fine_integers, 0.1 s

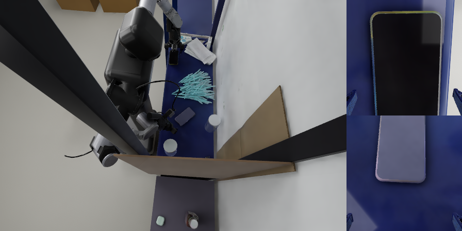R 195 -145 75, 46 39 -79, 74 -66 11, 103. L 155 504 42, 0 -25 -97, -100 -3 1, 100. Camera 235 -549 1176, -3 39 -92, 100 8 0
19497,-14499,7526,-25555,-12053,-9274,10274,15524,50386,4247,21085,-20529,2613,9983

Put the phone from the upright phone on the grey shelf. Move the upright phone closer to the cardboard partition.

23686,-10590,7474,-24879,-11055,-9625,10326,15481,50463,4229,21085,-20529,2613,10136
